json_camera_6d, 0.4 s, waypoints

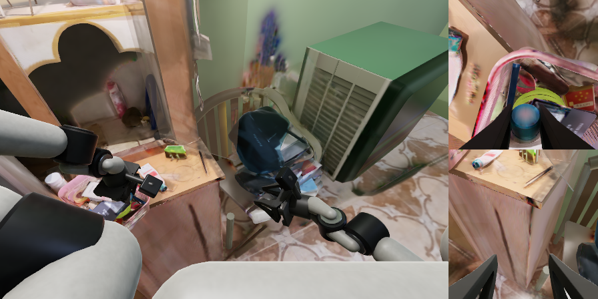R 105 129 614, -77 -8 63, 54 -61 58, 49. L -259 127 598, -3 66 75, -25 72 -65, 26. Base. Camera 578, -1 -69 -72
{"right": {"position": [0.105, 0.129, 0.614], "rotation": [-0.343, -0.786, -0.514, 0.537, -0.613, 0.580], "gripper": 0.049}, "left": {"position": [-0.259, 0.127, 0.598], "rotation": [0.967, 0.210, -0.145, -0.253, 0.718, -0.648], "gripper": 0.026}, "base": [0.000, 0.000, 0.000]}

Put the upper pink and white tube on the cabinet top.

{"right": {"position": [0.105, 0.129, 0.615], "rotation": [-0.343, -0.788, -0.512, 0.536, -0.611, 0.583], "gripper": 0.048}, "left": {"position": [-0.256, 0.104, 0.582], "rotation": [0.966, 0.210, -0.149, -0.256, 0.713, -0.652], "gripper": 0.000}, "base": [0.000, 0.000, 0.001]}
